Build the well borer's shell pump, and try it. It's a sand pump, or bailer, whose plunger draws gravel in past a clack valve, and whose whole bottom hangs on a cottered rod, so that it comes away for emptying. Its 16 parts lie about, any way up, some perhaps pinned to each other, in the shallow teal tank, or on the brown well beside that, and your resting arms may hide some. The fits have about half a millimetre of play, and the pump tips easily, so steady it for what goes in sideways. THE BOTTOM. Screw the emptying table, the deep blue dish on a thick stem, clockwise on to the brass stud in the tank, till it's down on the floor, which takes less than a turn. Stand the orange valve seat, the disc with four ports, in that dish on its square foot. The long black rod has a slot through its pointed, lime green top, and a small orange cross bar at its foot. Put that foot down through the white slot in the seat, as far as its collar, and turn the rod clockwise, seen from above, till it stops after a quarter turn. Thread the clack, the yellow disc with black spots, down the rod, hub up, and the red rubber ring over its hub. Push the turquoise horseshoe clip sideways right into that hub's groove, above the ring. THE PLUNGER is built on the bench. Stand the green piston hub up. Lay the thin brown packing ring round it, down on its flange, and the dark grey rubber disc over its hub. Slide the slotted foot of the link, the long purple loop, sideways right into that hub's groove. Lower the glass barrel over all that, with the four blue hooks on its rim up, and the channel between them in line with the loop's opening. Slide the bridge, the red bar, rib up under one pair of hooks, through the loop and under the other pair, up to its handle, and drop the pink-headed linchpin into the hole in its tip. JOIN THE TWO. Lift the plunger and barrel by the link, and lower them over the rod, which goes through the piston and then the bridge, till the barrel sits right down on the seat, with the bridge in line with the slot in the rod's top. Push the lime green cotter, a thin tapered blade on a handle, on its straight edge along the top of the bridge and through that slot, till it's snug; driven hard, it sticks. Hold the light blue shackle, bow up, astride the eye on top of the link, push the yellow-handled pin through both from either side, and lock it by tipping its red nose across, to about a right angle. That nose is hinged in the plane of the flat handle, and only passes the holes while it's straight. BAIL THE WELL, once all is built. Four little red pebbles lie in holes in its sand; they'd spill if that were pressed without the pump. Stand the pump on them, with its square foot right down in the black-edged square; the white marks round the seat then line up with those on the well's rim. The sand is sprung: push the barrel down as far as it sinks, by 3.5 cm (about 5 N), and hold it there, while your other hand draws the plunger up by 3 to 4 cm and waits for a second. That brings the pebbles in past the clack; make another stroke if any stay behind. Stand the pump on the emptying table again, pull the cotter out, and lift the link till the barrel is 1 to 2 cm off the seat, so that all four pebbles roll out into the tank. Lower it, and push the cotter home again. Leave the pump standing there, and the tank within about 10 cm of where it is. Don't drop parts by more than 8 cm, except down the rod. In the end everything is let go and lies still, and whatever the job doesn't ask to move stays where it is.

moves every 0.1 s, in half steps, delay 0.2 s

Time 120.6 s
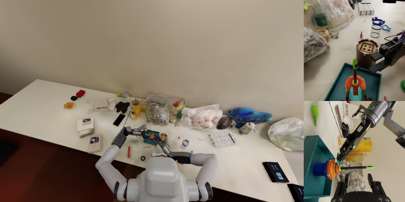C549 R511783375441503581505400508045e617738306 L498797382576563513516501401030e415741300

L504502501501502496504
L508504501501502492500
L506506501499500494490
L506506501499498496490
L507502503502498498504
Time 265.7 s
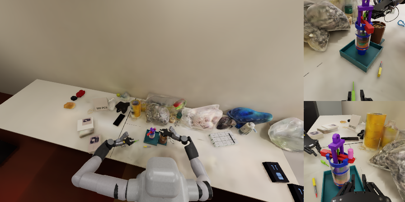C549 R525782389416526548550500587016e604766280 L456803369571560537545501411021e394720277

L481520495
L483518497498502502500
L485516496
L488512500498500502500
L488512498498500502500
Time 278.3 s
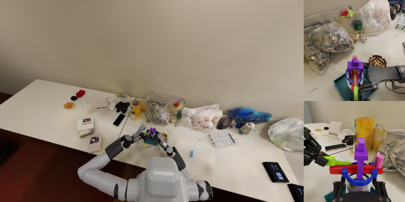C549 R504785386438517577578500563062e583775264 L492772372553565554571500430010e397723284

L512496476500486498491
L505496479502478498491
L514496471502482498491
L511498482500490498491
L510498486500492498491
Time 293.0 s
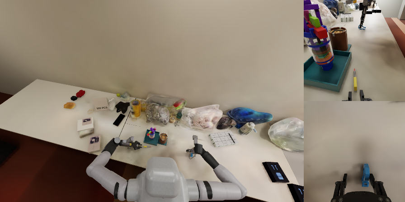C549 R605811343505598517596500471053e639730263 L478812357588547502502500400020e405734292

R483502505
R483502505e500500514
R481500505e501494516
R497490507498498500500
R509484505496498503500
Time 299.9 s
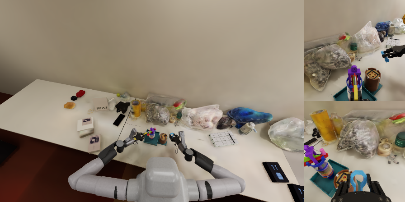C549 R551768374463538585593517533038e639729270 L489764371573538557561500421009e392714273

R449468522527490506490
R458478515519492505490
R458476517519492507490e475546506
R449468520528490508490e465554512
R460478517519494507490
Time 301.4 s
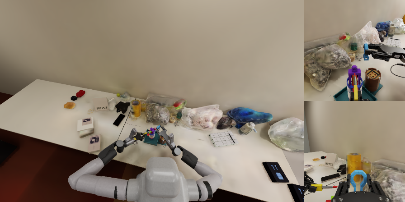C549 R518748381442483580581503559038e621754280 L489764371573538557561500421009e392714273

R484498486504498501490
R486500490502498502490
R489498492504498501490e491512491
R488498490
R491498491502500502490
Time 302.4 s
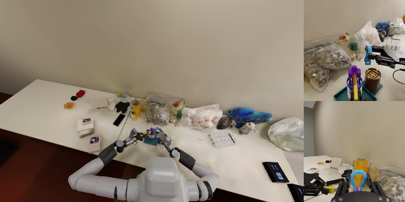C549 R512746377440477577579499562038e617757280 L488764371573538557561500421009e392714273

R488504512498502498490
R479504522
R484496517
R488498516500500498490
R484502517497500496490
R484500517
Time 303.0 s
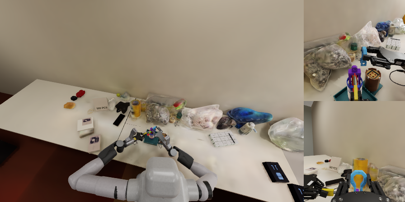C549 R509747380440479577579499561038e614758282 L488764371573538557561500421009e392714273

R489496510
R493500509500500498490
R492502511
R490502512500502498490
R490502512
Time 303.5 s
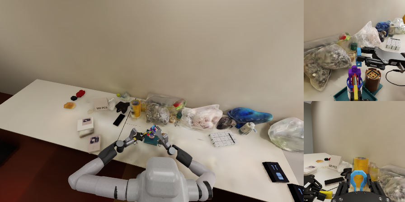C549 R507748383440481578579498561038e612759284 L488764371573538557561500421009e392714273

R489502510
R495502507
hold
hold
hold
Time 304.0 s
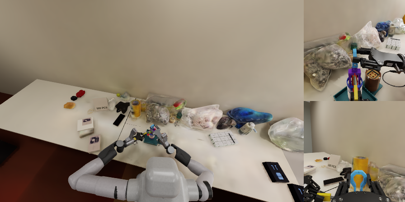C549 R505748385440482578580498560038e610760286 L488764371573538557561500421009e392714273

R498500500
R496504501
R498506500
R500508500
R500510500
R500512500
R500510500
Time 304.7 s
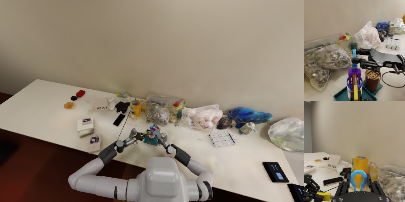C549 R505749385440481578580498560038e609760286 L488764371573538557561500421009e392714273

R500506500
hold
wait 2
R500506498 L502500502
R500512500 L505500503
R500514500 L505500505
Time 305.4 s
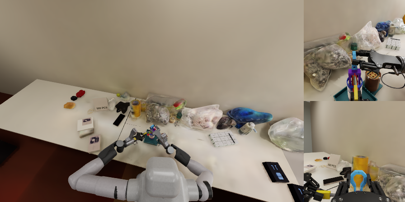C549 R505751385440481578580498560038e609761286 L489764371573538557561500421009e392714273

R500514500 L507500505
R500512500 L505500503
R500510500
R500504500
hold
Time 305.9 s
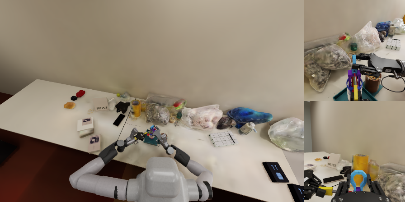C549 R505754385440481578580498560038e609761285 L490764372573537557561499421009e392715274

hold
hold
R500502500 L502500502500500498492
R500502500498502498490 L503500504
hold
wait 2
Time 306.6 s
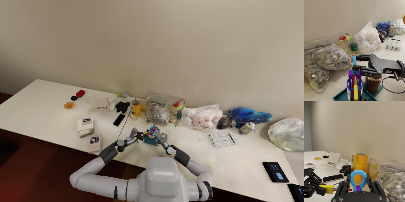C549 R505754385441482578580498560038e609761285 L490764372573537557561499421009e392716275

hold
L504500501
L504500501
L505500503
L505500505
L507500507
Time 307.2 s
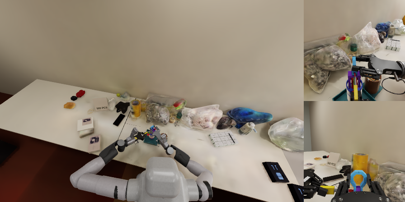C549 R505754385441482579580498560038e609761285 L491764372574537557561499421009e392716275

L505500507
L505500505
L505500505
L505500503
hold
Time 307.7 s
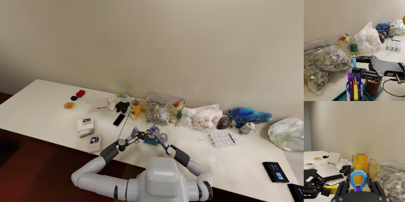C549 R505754385441482579580498560038e609761285 L492764374574537557561499421009e393717277

hold
hold
L503500504
L507500507
L509500509
L509500507
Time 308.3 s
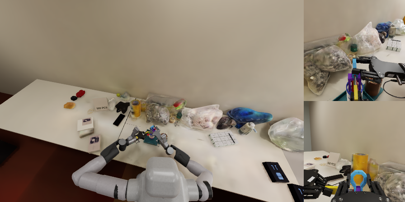C549 R505754385441482579580498560038e609761285 L493764374574537557561499421009e393718278

L507500507
L509500507
L509498509
L512500510
L514500512
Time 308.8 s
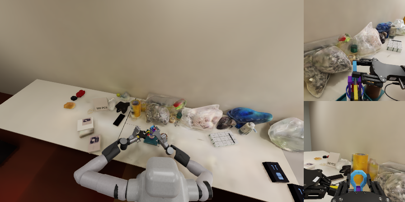C549 R505754385441482579580498559038e609761285 L496764376574537557561499421009e394720280

L512500510
L507500507
L507500507
L509500509
L507500507
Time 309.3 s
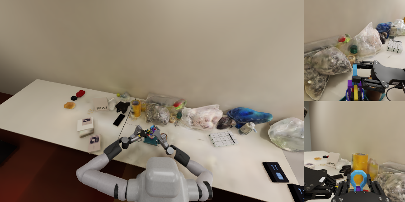C549 R505754385441482579580498560038e609761285 L498764378574537557561499421009e396722283

L507500505
L507500507
L505500503
hold
hold
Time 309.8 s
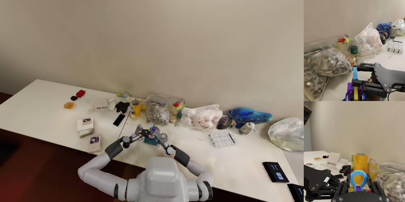C549 R505754385441482579580498560038e609761285 L500764380574537557561499421009e397723284

hold
R500500500500500500514
R500500500500500500510
R500500500500500500506
hold
hold
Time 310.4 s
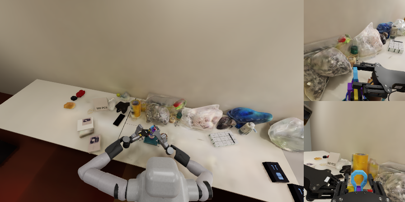C549 R505754385441482579580498560047e609761285 L500764380574537557561499421009e397723285

hold
R507502493
R514504484
R516506483
R511504490
R509502492
R511502490
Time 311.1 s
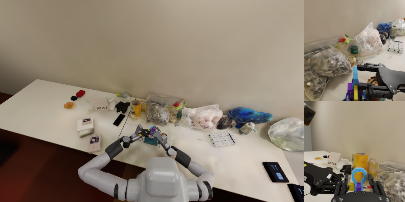C549 R507755382441482579580498560047e611760283 L500764380574537557561499421009e397723285

R511504490
R511504490
R510502488
R509502492
R504502499
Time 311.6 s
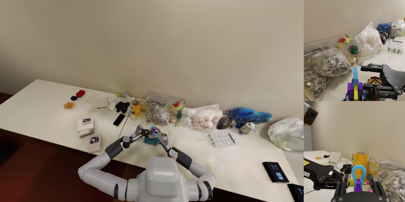C549 R509755379441482579580498560047e613760281 L500764380574537557561499421009e397723285

hold
hold
hold
R508500509497492496460
R512500514493484493460
R522494523492484489467
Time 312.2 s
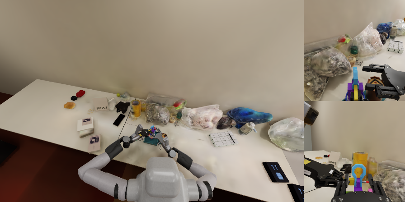C549 R508756379438484577578499563034e615758281 L500764380574537557561499421009e397723285

R520492523492484489487
R520490523492484491500
R520494523492484491500
R520494523492484489500
R520492525492484489500
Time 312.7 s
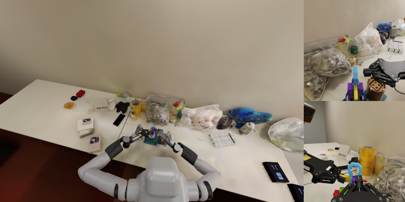C549 R512756383425496566566499575000e621751285 L500764380574537557561499421009e397723285

R520492525494486491500
R518494525494486491500
R506496523495490493500
R498492525497494496500
R483496521
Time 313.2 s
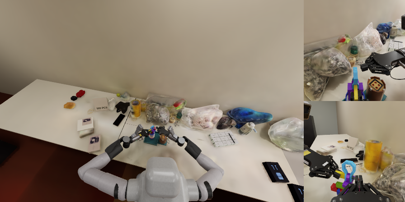C549 R515756388417508555556499583000e622746290 L500764380574537557561499421009e397723285

R475500522
R474508514
R480512511
R489520506
R494520503
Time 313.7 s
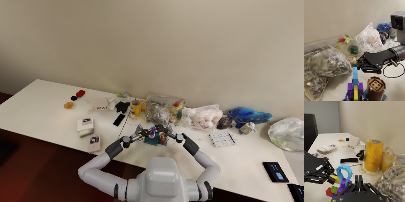C549 R510758392416508554554500584000e619747294 L500764380574537557561499421009e397723285

R496522501
R495522497
R495522495
R495522497
R495522497
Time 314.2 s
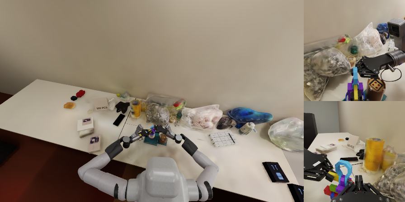C549 R509762392416508554554499584000e617749295 L500764380574537557561499421009e397723285

R495520497
R493514495
R493508493
R493504495
R495502495
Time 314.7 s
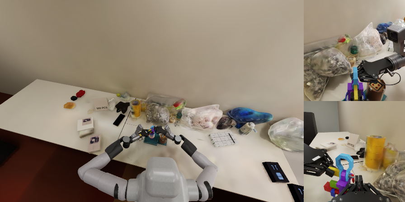C549 R509766392416508554554500584000e616750294 L500764380574537557561499421009e397723285

R502496500
R507490505e499504496
R517486503e507500493
R524484500
R532486487
R535486480
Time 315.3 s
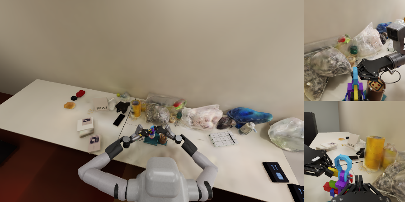C549 R511764392416508554554500584000e617750293 L500764380574537557561499421009e397723284

R533488480
R520492489
R515494492
R515494490
R517492491
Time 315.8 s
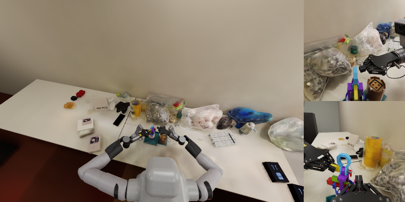C549 R517761388416508554554500584000e622747289 L500764380574537557561499421009e397723284

R515492492
R513494492
R513494492
R515494494
R510494496
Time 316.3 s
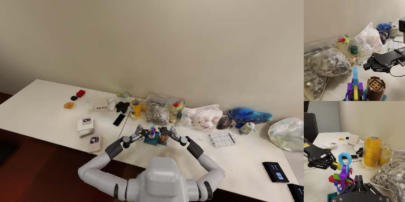C549 R521760386416508554554500584000e625745287 L500764380574537557561499421009e397723284

R504498497
hold
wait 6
L500500502498500498514
L500500502498500498510
L500498500500500500508
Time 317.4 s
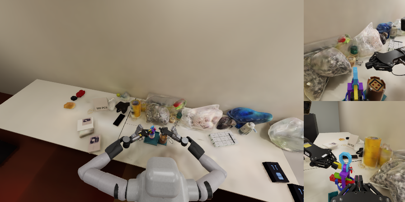C549 R522760385416508554554500584000e626744286 L500764380574537557561498421010e397723285

hold
hold
hold
L489494492
L477488483
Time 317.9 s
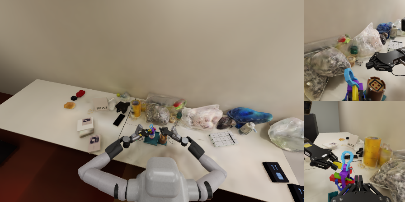C549 R522760385416508554554500584000e626744286 L500764380574537557561498421019e396722284

L482492487
L486494488
L485494484
L484492486
L488494488
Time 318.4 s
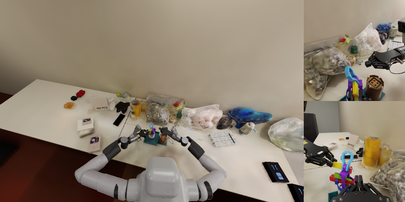C549 R522760385416508554554500584000e626744286 L496761377574537557561498421019e394719280

L490494489
L490496489
L489496492
L489496492
L493496493
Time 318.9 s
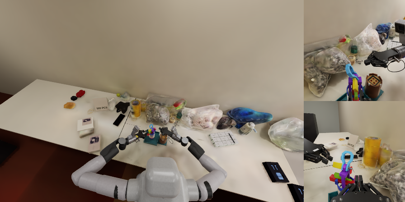C549 R522760385416508554554500584000e626744286 L492760374574537557561498421019e393717277

L499500496
hold
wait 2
R494518491498508498540
R487536484497514496540
R475558468495516495540
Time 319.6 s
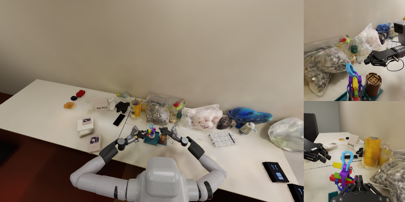C549 R522760386418508557557500582009e626745285 L492760374574537557561498421019e392715276

R472564464493520495540
R469562460493518497528
R477540471496510499514
R482532477496508499500
R485530482497510496500
